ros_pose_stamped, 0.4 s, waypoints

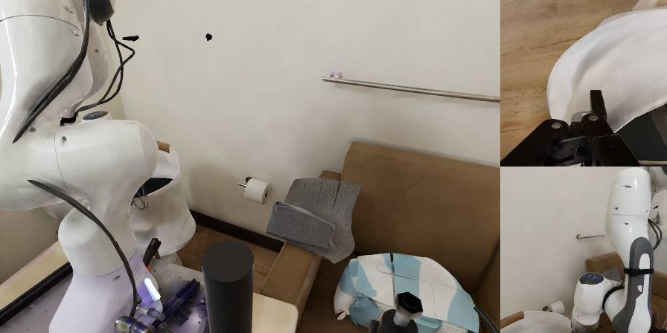R 351 305 -69, 9 7 -99, 26 96 9, 38. Camera -261 -374 571, 81 27 -53, 32 -95 0
pose: {position: {x: 0.3510, y: 0.3047, z: -0.0687}, orientation: {x: 0.133, y: 0.990, z: 0.039, w: 0.039}}
gripper: {position: 0.0378}

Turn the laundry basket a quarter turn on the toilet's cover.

pose: {position: {x: 0.3799, y: 0.2680, z: -0.0636}, orientation: {x: 0.005, y: 0.998, z: 0.045, w: 0.032}}
gripper: {position: 0.0121}
